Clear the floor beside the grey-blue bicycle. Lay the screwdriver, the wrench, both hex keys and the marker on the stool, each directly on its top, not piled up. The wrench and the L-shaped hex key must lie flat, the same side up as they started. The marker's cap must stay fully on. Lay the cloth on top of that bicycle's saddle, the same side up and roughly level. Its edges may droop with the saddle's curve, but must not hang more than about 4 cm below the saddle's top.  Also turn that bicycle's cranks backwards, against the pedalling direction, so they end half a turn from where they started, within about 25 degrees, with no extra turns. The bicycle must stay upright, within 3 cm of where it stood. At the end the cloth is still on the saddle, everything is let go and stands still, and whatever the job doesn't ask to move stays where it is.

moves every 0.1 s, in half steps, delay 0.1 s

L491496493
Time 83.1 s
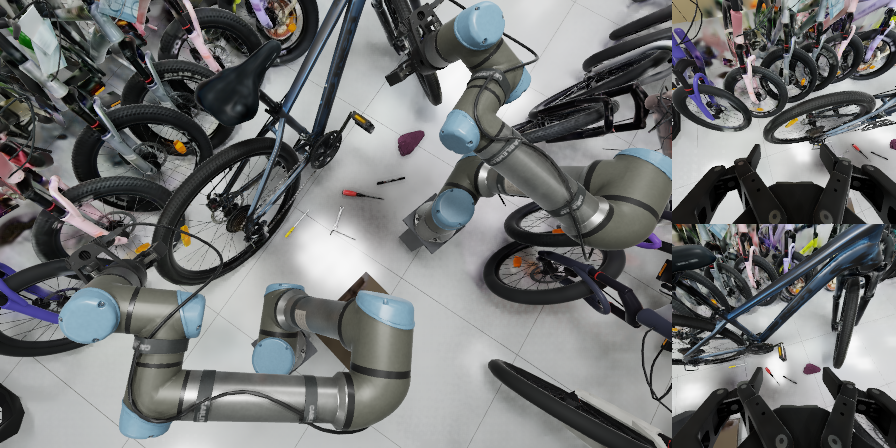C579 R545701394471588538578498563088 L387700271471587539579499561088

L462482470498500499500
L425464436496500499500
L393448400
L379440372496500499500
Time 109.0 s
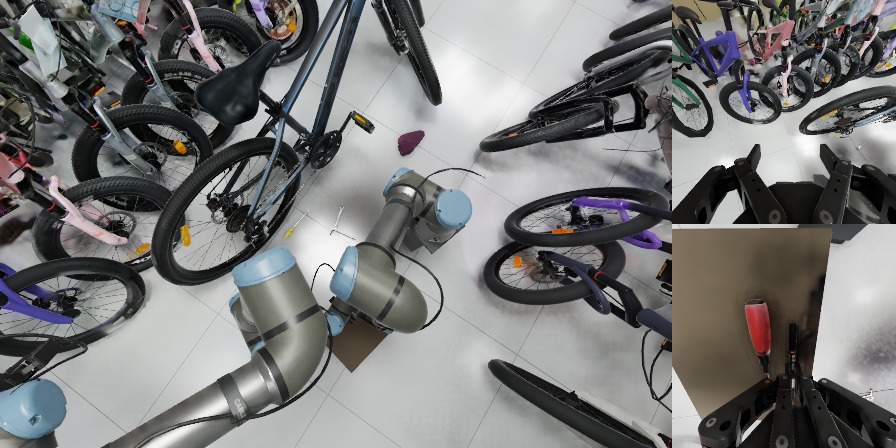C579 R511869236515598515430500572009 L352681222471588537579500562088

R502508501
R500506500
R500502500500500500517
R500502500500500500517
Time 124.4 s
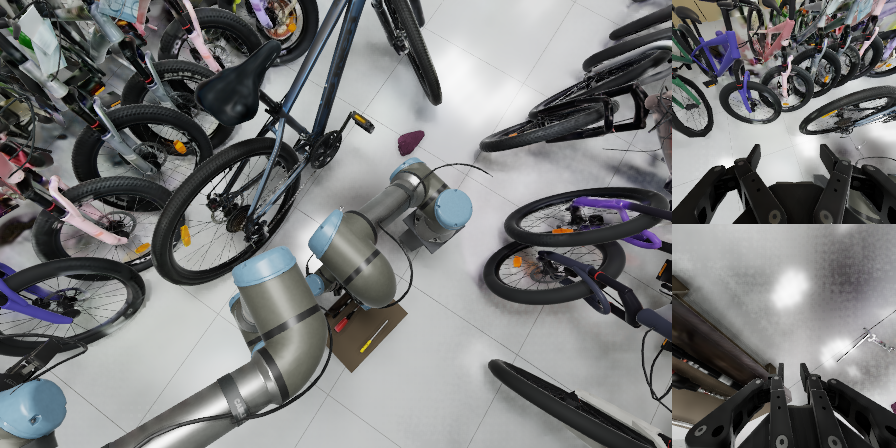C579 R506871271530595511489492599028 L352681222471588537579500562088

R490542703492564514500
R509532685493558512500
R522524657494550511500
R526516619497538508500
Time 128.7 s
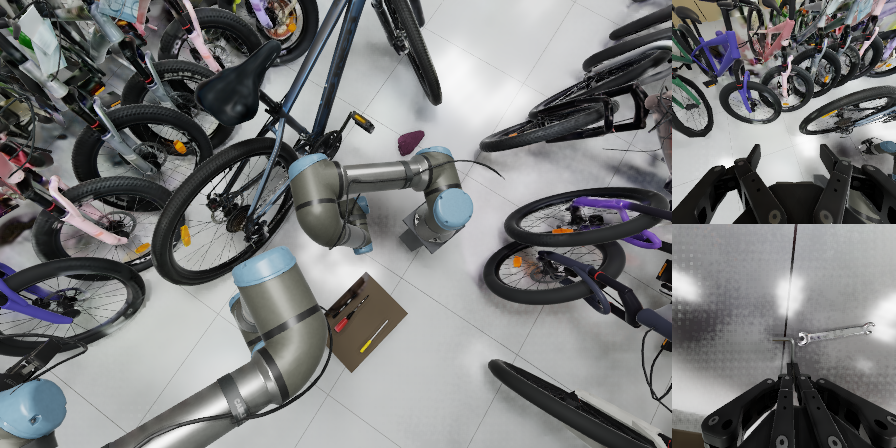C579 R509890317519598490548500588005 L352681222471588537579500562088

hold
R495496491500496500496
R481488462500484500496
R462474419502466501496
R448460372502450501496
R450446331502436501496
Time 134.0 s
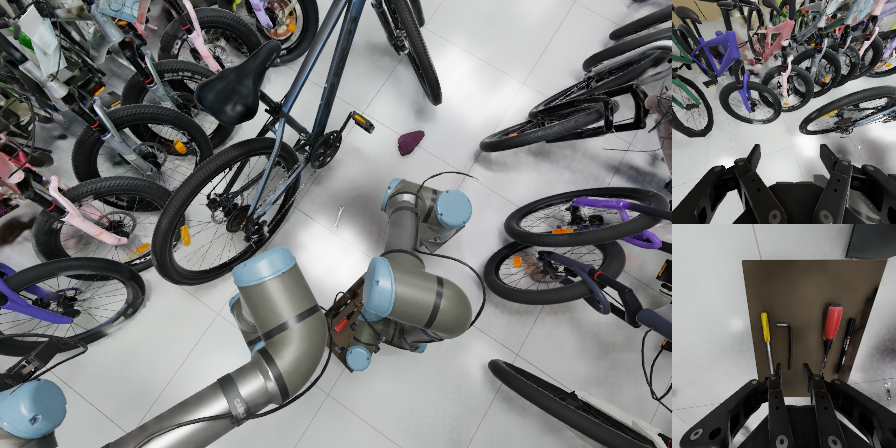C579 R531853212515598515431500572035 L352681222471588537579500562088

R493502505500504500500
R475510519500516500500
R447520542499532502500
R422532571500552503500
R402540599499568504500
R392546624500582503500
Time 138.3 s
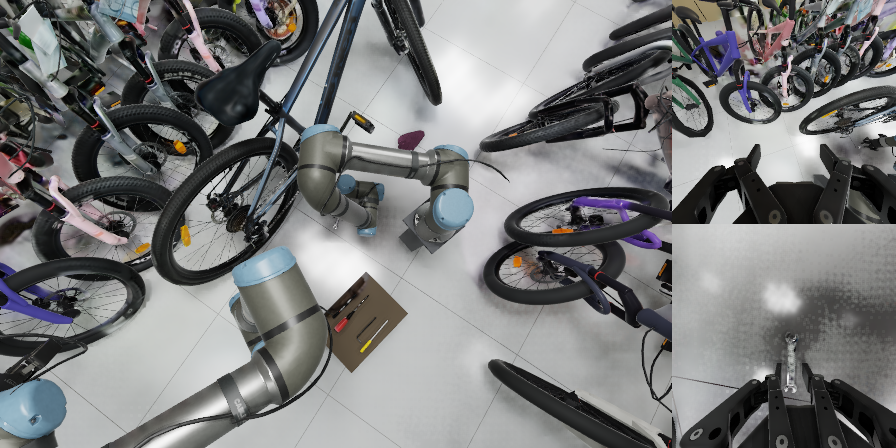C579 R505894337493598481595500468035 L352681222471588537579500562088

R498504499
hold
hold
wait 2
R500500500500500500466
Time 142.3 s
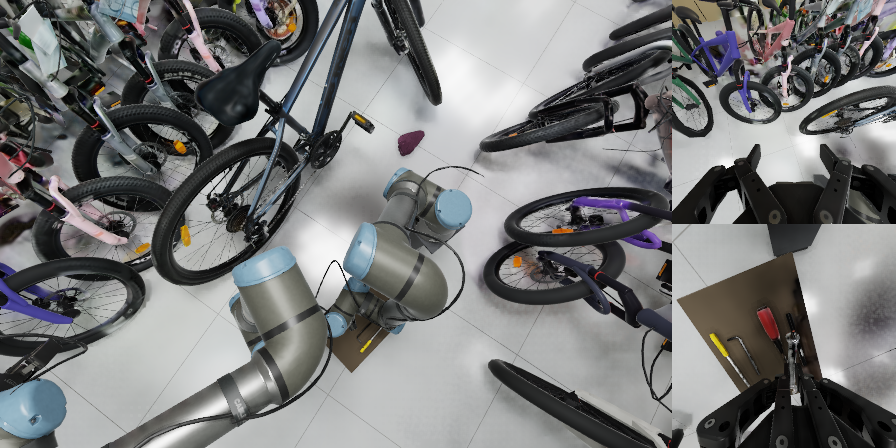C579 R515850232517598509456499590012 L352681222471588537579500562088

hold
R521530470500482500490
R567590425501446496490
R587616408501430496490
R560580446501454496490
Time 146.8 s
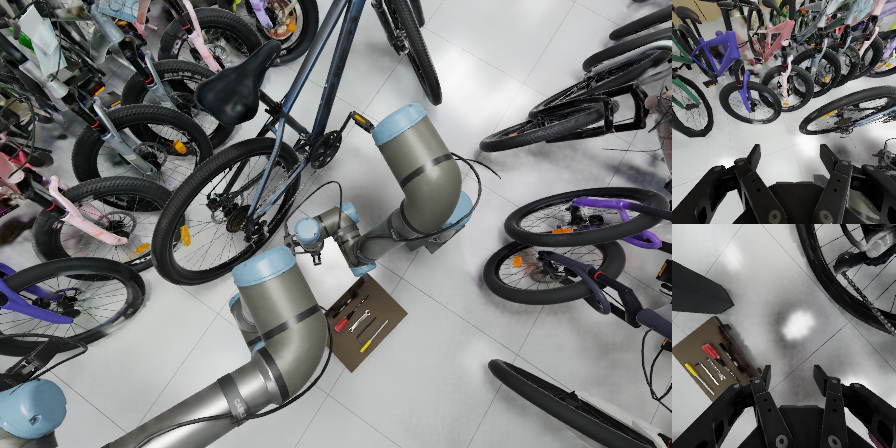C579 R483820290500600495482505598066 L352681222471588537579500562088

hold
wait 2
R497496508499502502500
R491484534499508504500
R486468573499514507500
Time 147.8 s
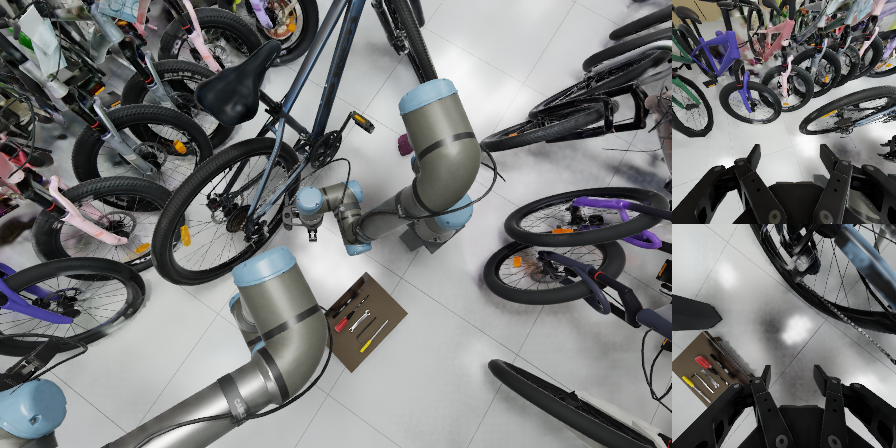C579 R480810313493600494497506600066 L352681222471588537579500562088

R546414720503544515500
R574412723505546517500
R600412719508546516500
R624414705508546516500
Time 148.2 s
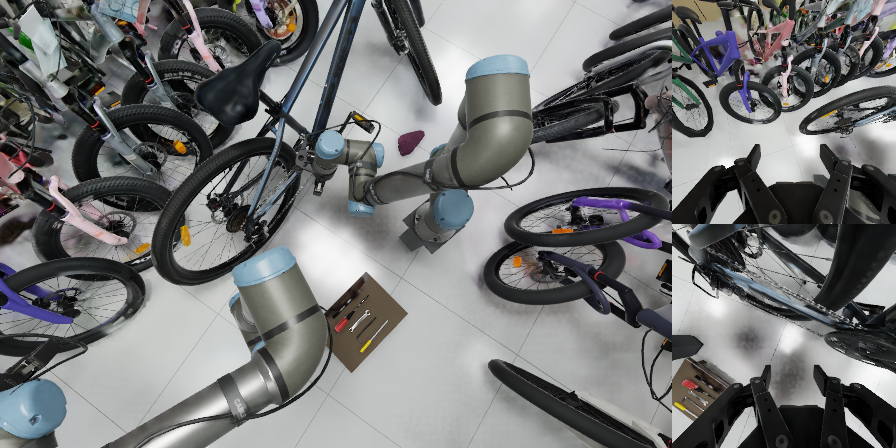C579 R489794352482598500524505597066 L352681222471588537579500562088

R640418684510546513500
R652426660511544511500
R651436632511540509500
R645446604511536509500
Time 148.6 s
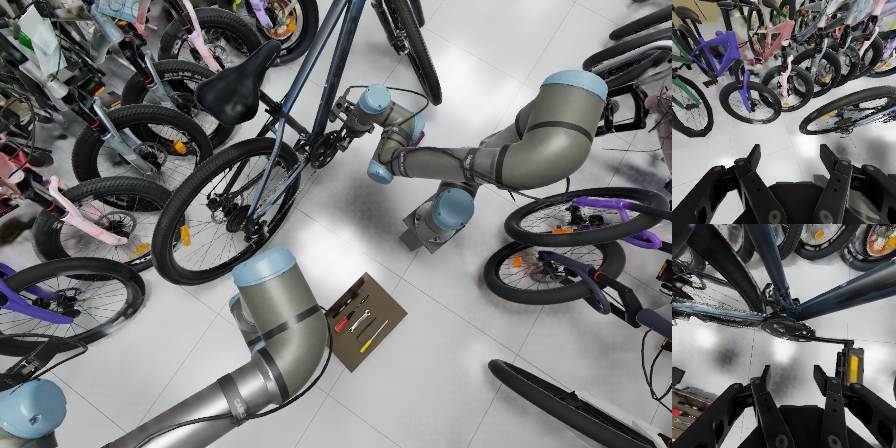C579 R514780385475596512550502586066 L352681222471588537579500562088

R624456575508530506500
R599468552508522503500
R561482530504512501500
R527494511
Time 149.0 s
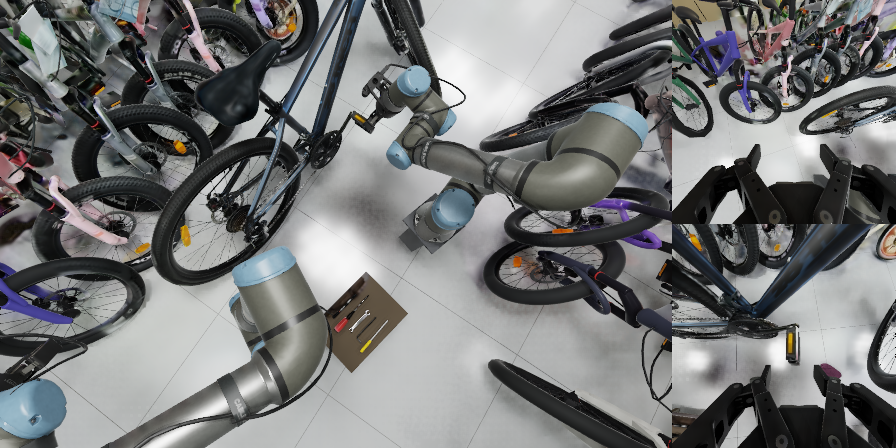C579 R535772399474594521565500576066 L352681222471588537579500562088

R507500501
hold
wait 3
R495514503
R482546514
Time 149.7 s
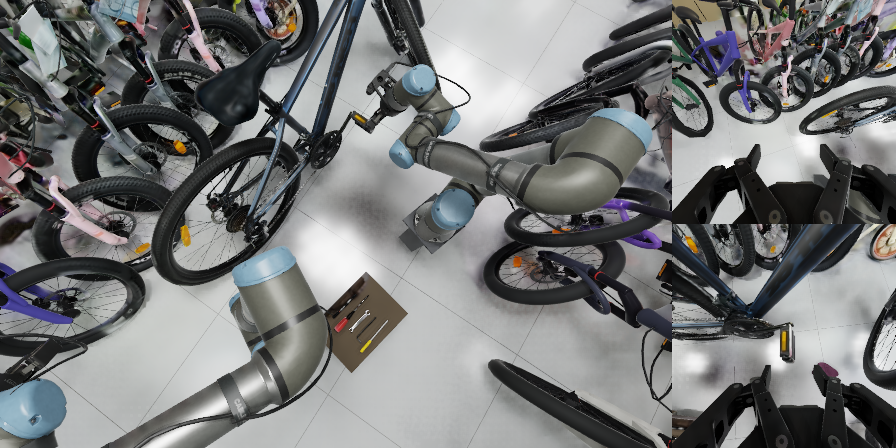C579 R537771399474594522565500576066 L352681222471588537579500562088

R467588522
R463622524
R468630518
R477616510
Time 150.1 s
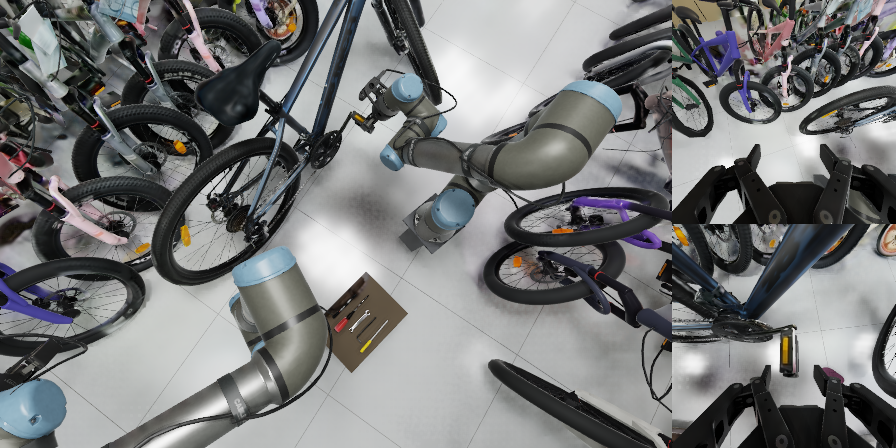C579 R532787403474594523565500576066 L352681222471588537579500562088

R488580503
R496538499
R500510500
hold
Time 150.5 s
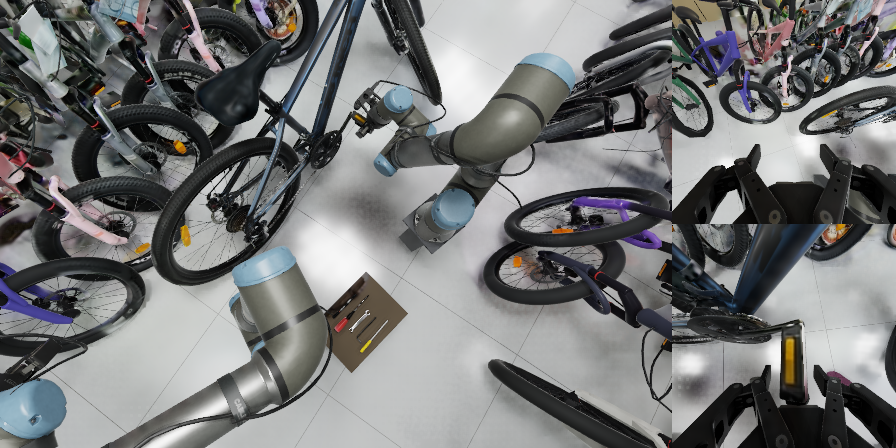C579 R530800404475594522565500576066 L352681222471588537579500562088

hold
hold
R500500500500500500476
R500500500500500500476
R494490495500500500478
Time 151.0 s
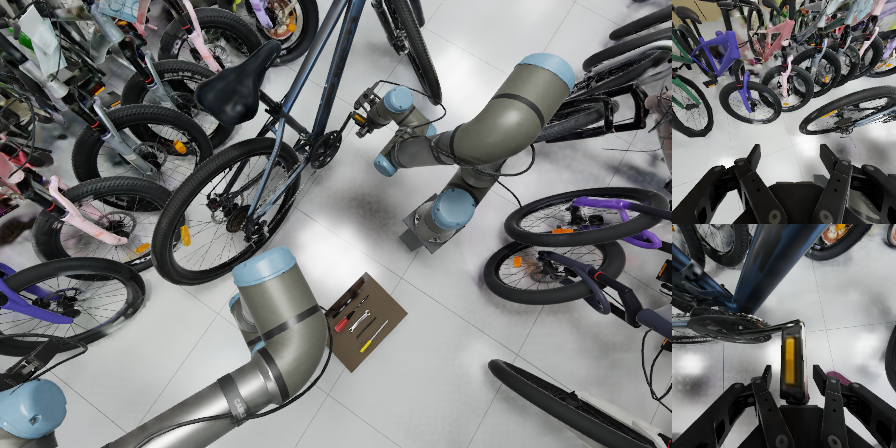C579 R530800404475594522565500576056 L352681222471588537579500562088

R487482490500500500495
R483474486
R480474487
R478474485
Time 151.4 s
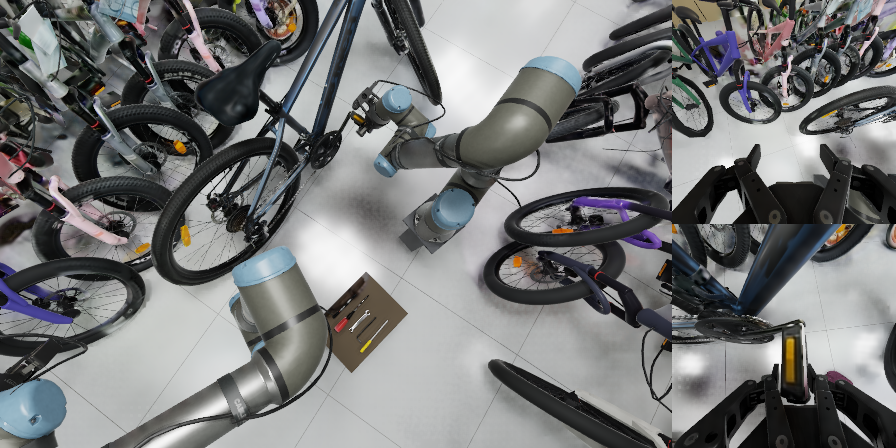C579 R528797402475594523566499575043 L352681222471588537579500562088

R481478488
R481480485
R481480485
R479478481
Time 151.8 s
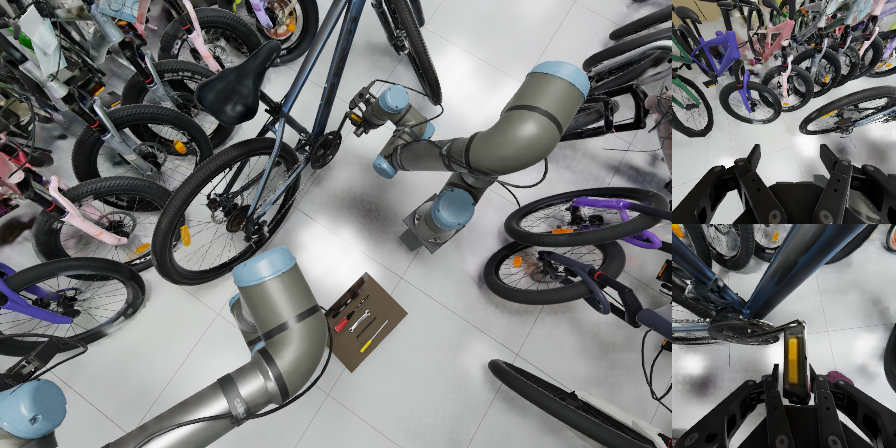C579 R525793400475594523566499575042 L352681222471588537579500562088

R478478480
R478478480
R481482485
R481484485
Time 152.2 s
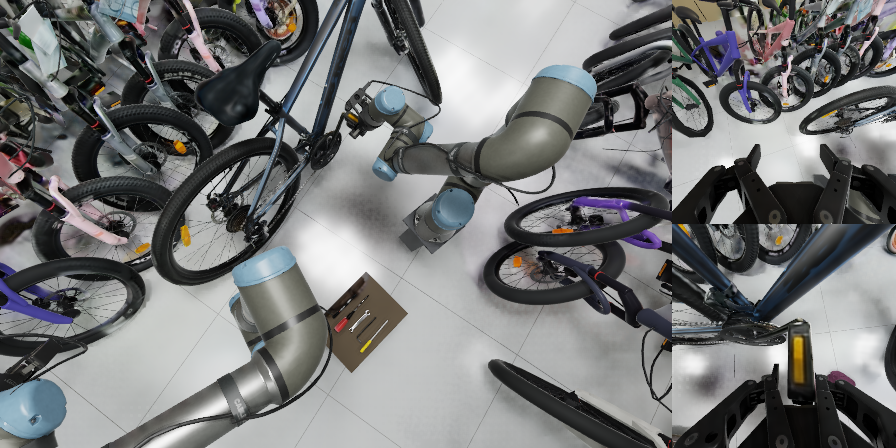C579 R521790397475594522566500576042 L352681222471588537579500562088

R480484484
R476484479
R476484479
R476484479
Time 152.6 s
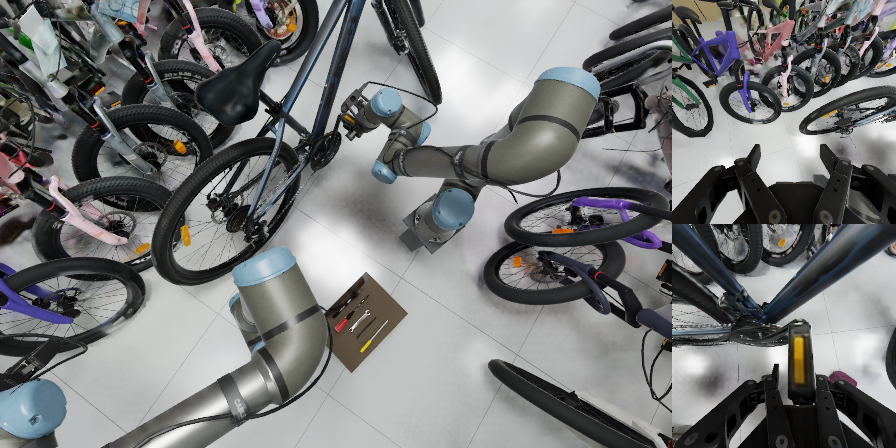C579 R518787394475594523566499576042 L352681222471588537579500562088

R479486481
R479488481
R478490480
R476490476
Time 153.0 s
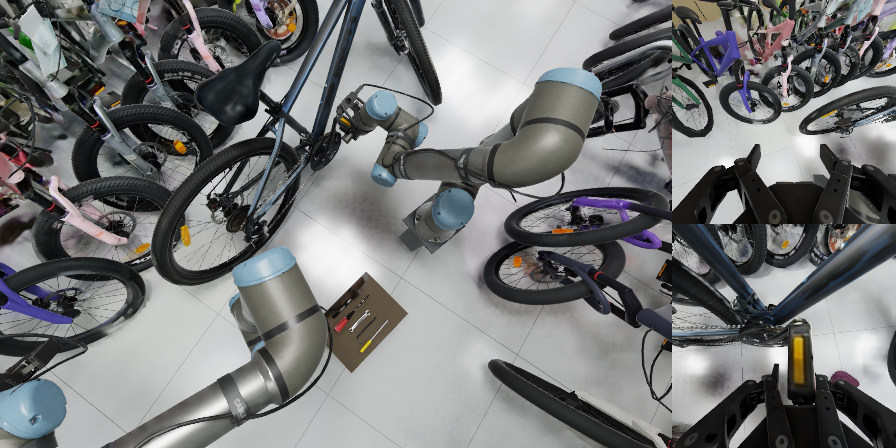C579 R514785390475594523566499576042 L352681222471588537579500562088

R476490476
R476490476
R479490478
R479492478501500498500
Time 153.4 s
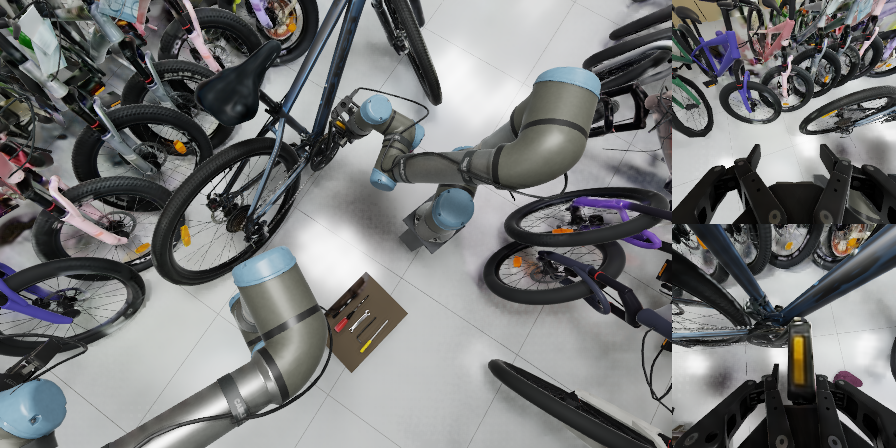C579 R510783386475594522566499576042 L352681222471588537579500562088

R479496478504500498500
R476496476505498497500
R477496474505498497500
R477498474504498495500
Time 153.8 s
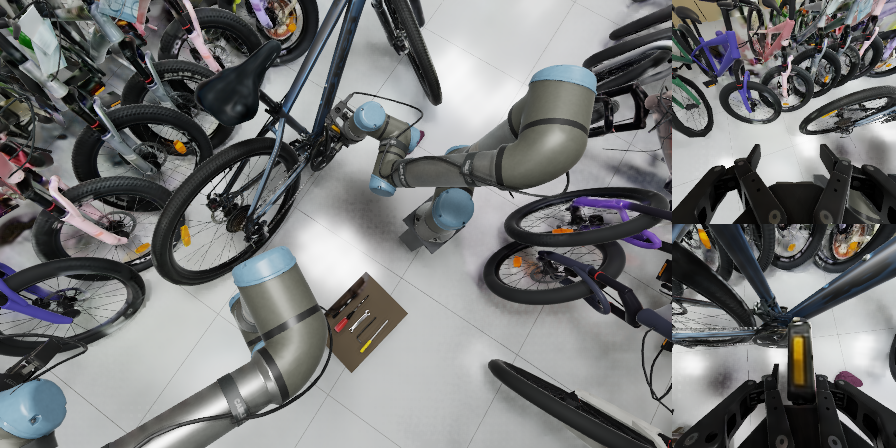C579 R507783382476594525565497576042 L352681222471588537579500562088

R479498478505500497500
R480500480507498495500
R482502478508498493500
R480504474509498492500
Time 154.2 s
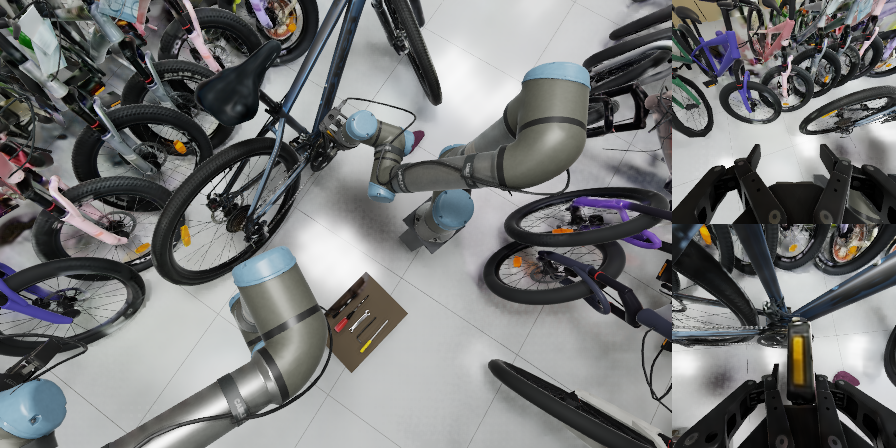C579 R503783378479594528564492576042 L352681222471588537579500562088

R477504474509498492500
R477504474509498492500
R480504480508498493500
R482506478508498493500
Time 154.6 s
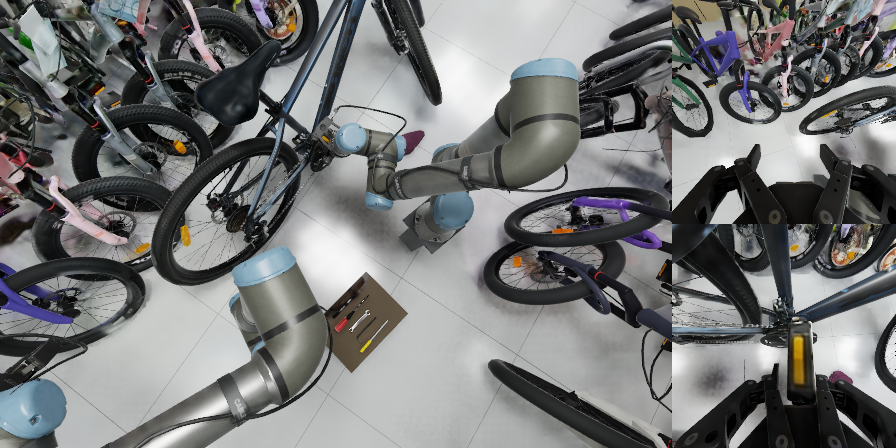C579 R500783374484593533563484576042 L352681222471588537579500562088

R482508478509498492500
R480510474509498492500
R481510475511498493500
R481510475511498493500
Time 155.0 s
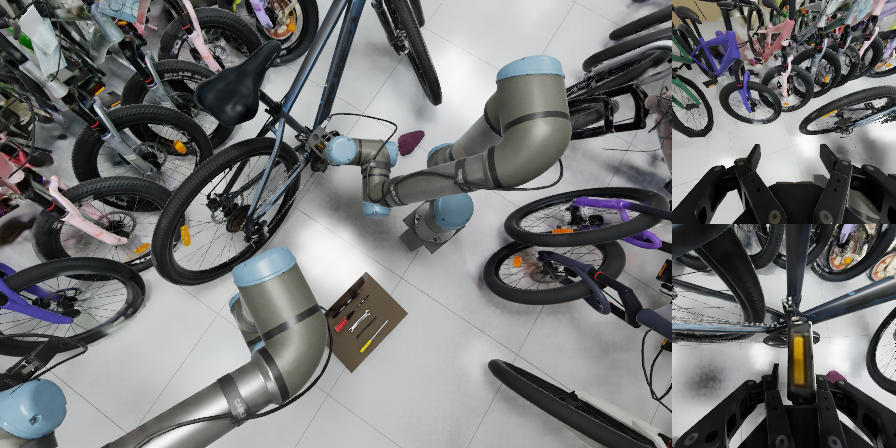C579 R497785370488592538561477576042 L352681222471588537579500562088

R483508479508498493500
R483512479506498492500
R483514479508498493500
R481516475509498492500
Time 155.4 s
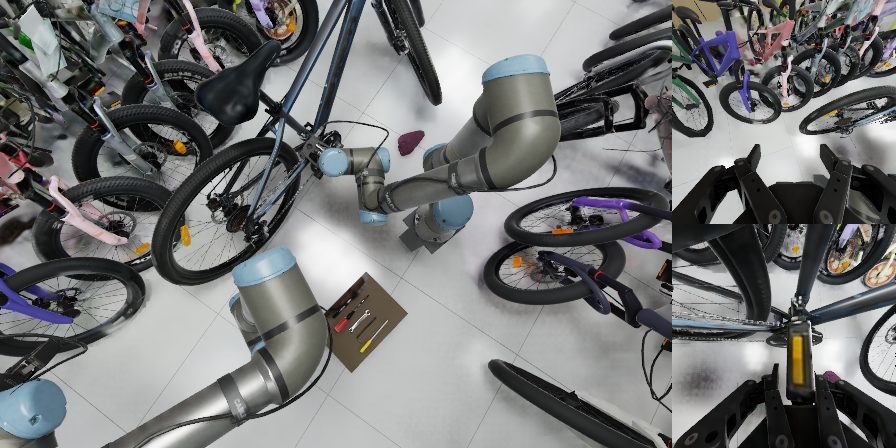C579 R494787366492590543559470575042 L352681222471588537579500562088

R483516476509498492500
R483516476510498490500
R485514480509498492500
R485516480508498493500
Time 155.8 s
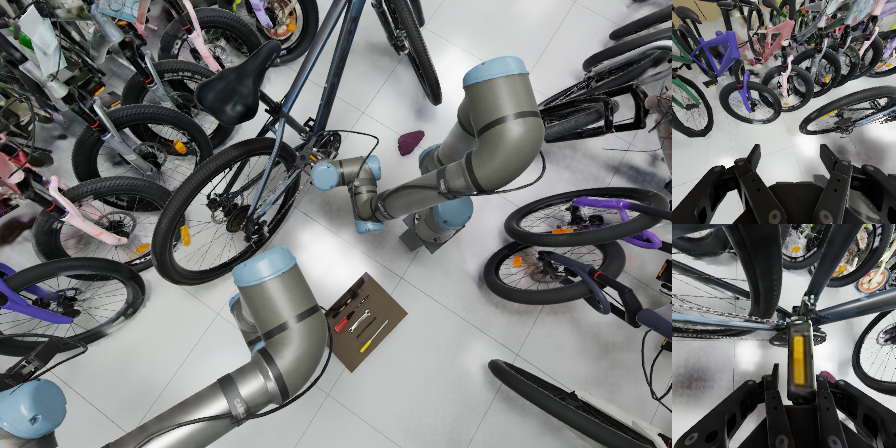C579 R491790362496587548556462574042 L352681222471588537579500562088

R486518482508498493500
R486522479511498493500
R486520479509498492500
R486522479509498492500
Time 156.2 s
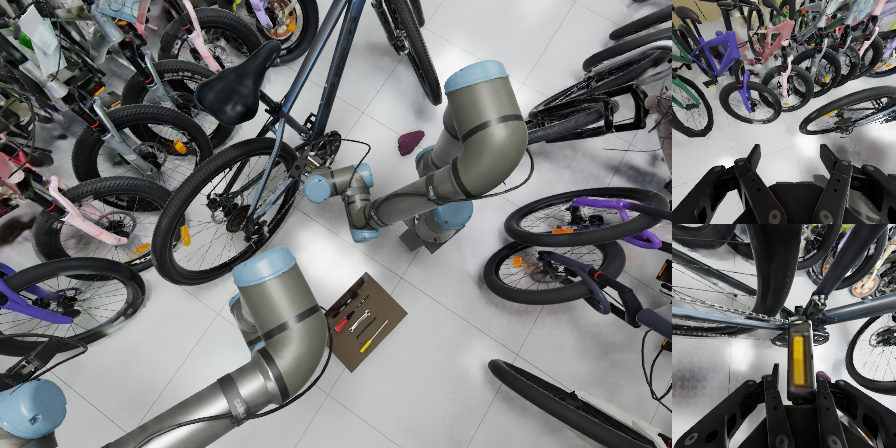C579 R489793359499585553553455572042 L352681222471588537579500562088

R488518480508498493500
R488520483508498493500
R489522481508498493500
R489526481509498492500
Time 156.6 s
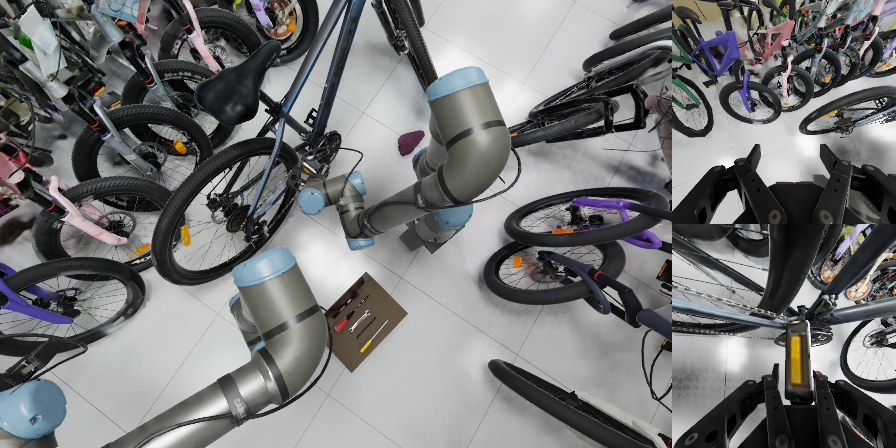C579 R487797356503582558550449570042 L352681222471588537579500562088

R489526481511498493500
R491526483509498492500
R491522485509498492500
R493522487509498492500
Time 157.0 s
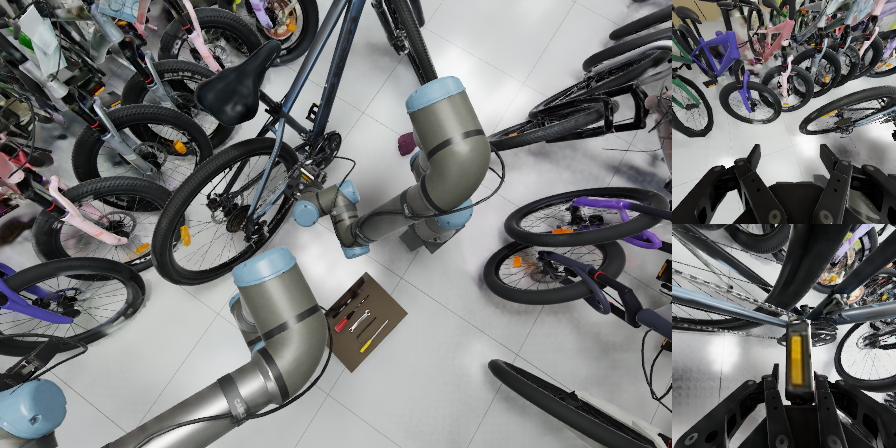C579 R485801353506578563546442567042 L352681222471588537579500562088

R493526487509498492500
R494530485509498492500
R494530485509498492500
R494528485509498492500
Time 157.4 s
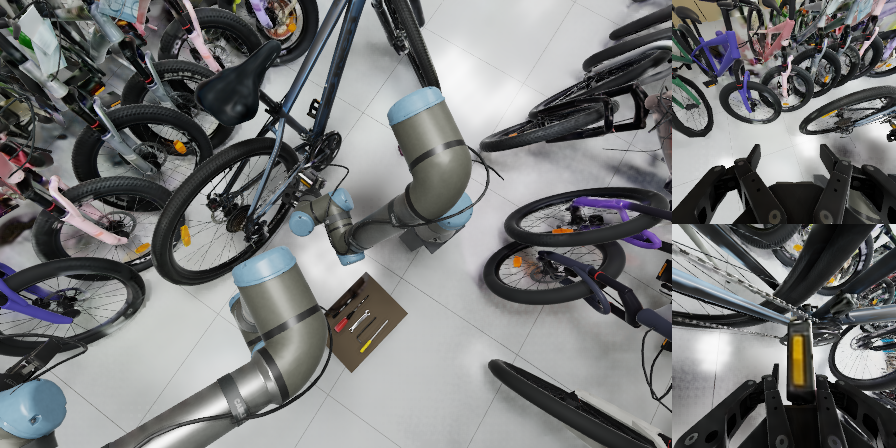C579 R484806351509574567542436564042 L352681222471588537579500562088

R494524488508498493500
R496526489508498493500
R497528490508498493500
R497532490509498492500
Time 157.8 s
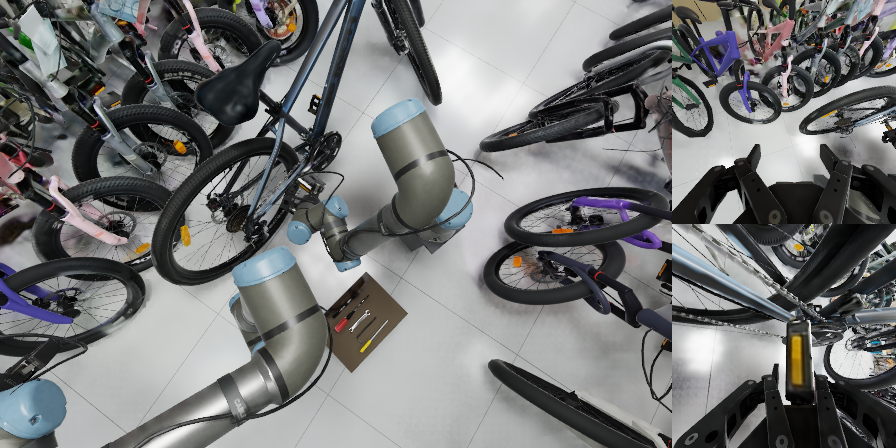C579 R484811349512569571538431561042 L352681222471588537579500562088

R497530490509498492500
R497532490511496493500
R497526490508498493500
R499528492508498493500
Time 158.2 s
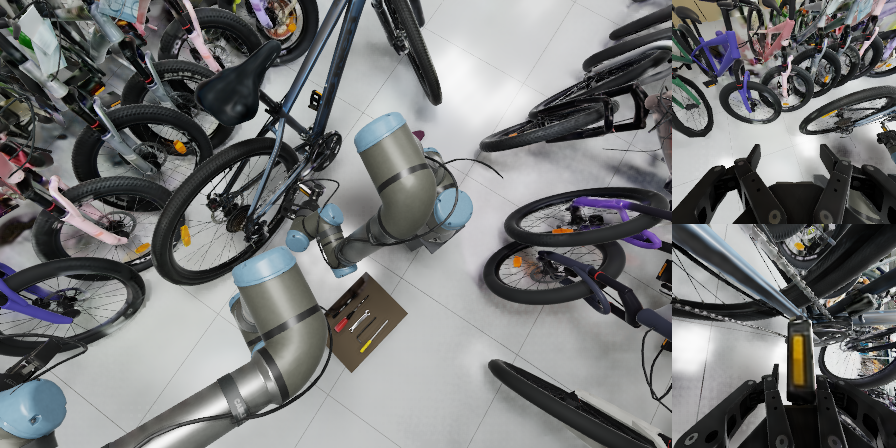C579 R484816347514564575534425557042 L352681222471588537579500562088

R501528493508498493500
R502534494509498492500
R504532495509498492500
R504532495510498490500
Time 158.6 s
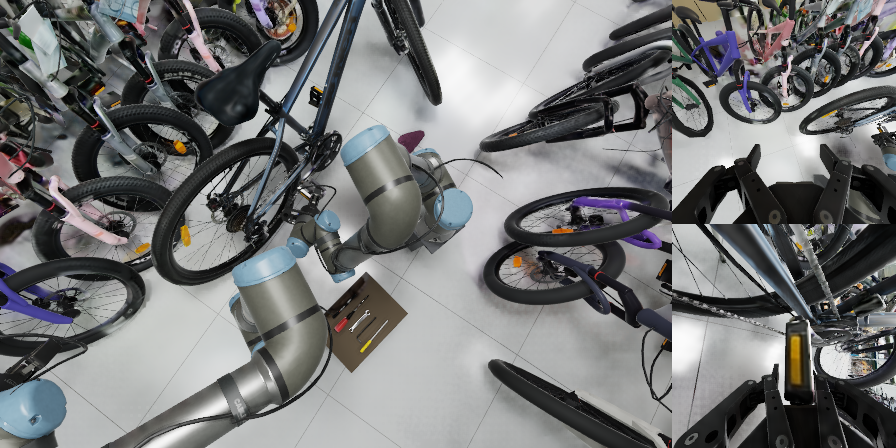C579 R484822346516560579530421554042 L352681222471588537579500562088

R504528495509498492500
R505528497508498493500
R505530497508498493500
R506532499511498493500
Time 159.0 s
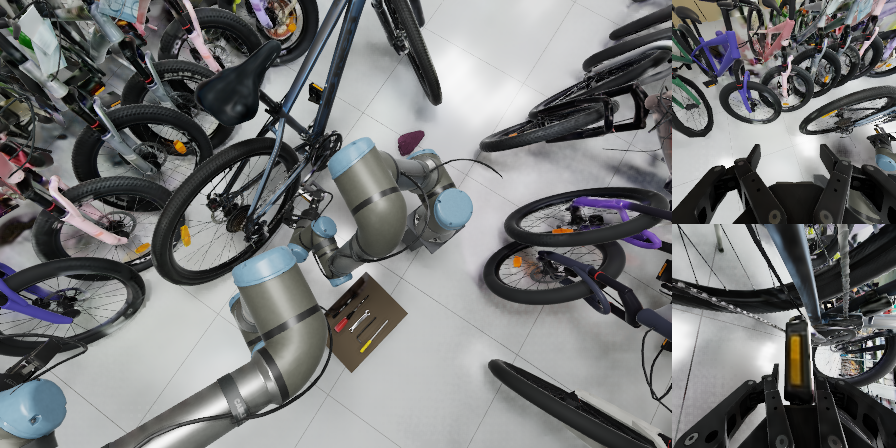C579 R485827346518554582525417550042 L352681222471588537579500562088

R506532499509498492500
R507532501509498492500
R506528499508498493500
R507528501509498492500
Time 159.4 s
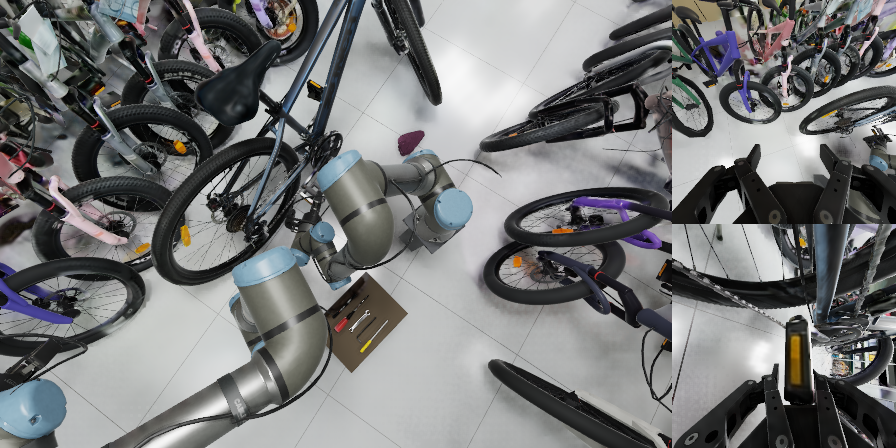C579 R486832346520548585520413545042 L352681222471588537579500562088

R509528502508498493500
R510530503509498492500
R511530506511498493500
R511530506509498492500
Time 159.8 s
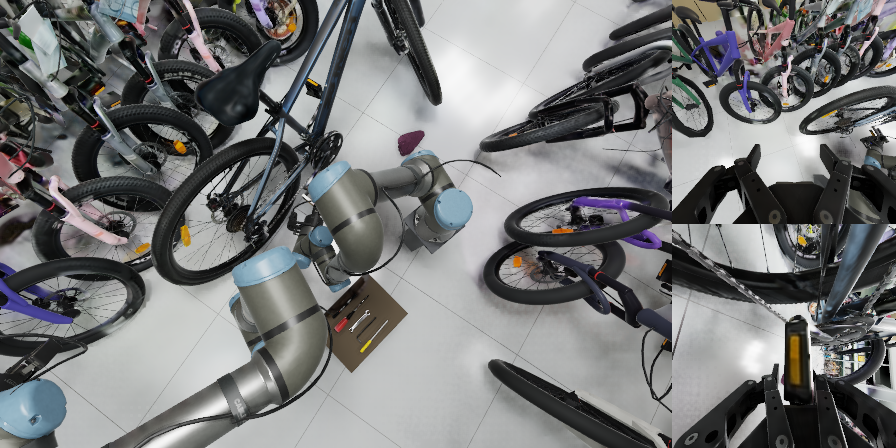C579 R488837347521542588515410540042 L352681222471588537579500562088

R509528505508498493500
R511526506508498493500
R512526507511498493500
R514526508509498492500
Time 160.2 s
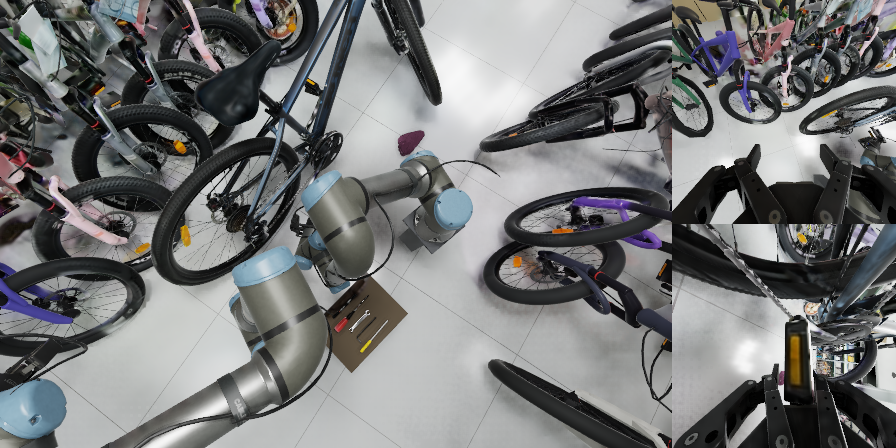C579 R490842348522536591510407535042 L352681222471588537579500562088

R515528510509498492500
R515528510509498492500
R514524508509498492500
R508514503505498497500
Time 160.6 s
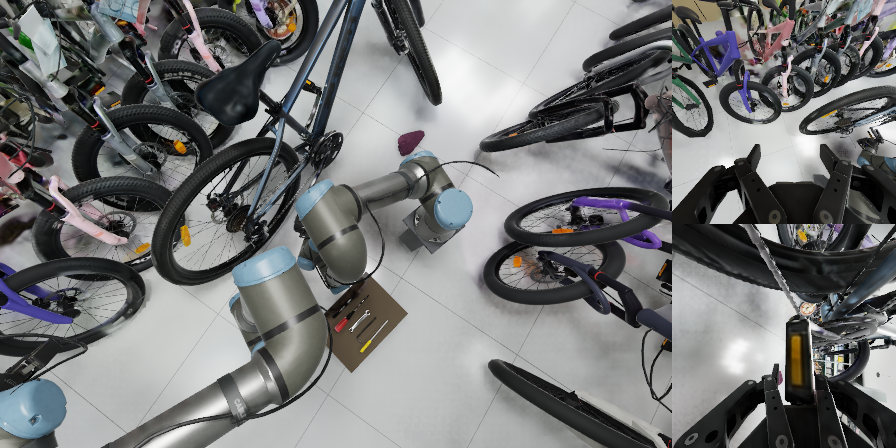C579 R493847350522530593505404529042 L352681222471588537579500562088

R502506501
R502500491500500500518
R506498482500500500518
R511494473500500500516
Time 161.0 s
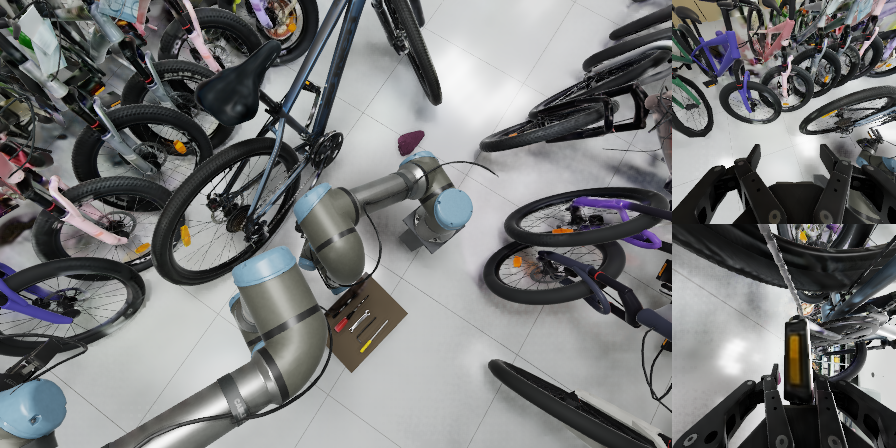C579 R494848350522528594503404528051 L352681222471588537579500562088

R512492471
R512490471
R512492471
R511492473
